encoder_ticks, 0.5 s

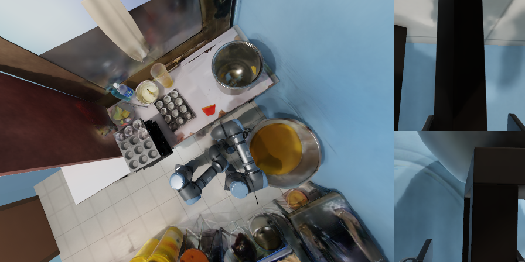R joints -63 -187 -81 -125 24 210, 431 -427 410, 12 -97 23, -99 -12 1, 73. L joints -135 -222 -26 47 87 180, 425 -414 227, 62 -70 -36, 74 67 -1, 72. Camera 304 -36 1956, 7 14 -99, 10 -99 -13
1335,-80,1124,624,2317,4436,73,515,-481,1757,2582,3038,4102,72

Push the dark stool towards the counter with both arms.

1340,-63,1135,629,2305,4413,72,535,-462,1742,2576,3056,4100,72
